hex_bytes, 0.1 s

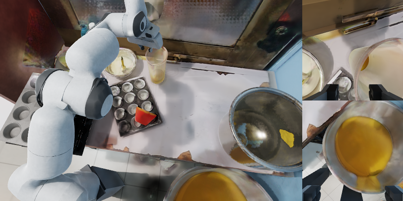R 205 650 -171, 1 100 -1, 63 -2 -78, 78. L -26 731 649, 17 98 -11, 86 -21 -46, 37. Camera 966, 0 91 42, 100 0 0

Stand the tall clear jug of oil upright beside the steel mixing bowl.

8008008008008008000007FE801826800800800868
